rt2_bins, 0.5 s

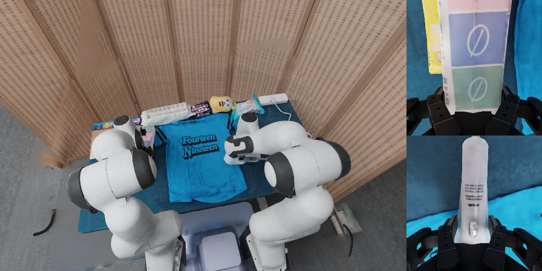R 424 -185 110, -1 -1 -100, -99 17 0, 45. L 437 363 130, -1 -3 -100, -8 -100 3, 66. Camera -163 42 1186, 56 -2 -83, -7 -100 -2

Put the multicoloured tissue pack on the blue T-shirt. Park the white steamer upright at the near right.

0 119 101 128 129 128 130 239 132 81 126 129 127 134 175
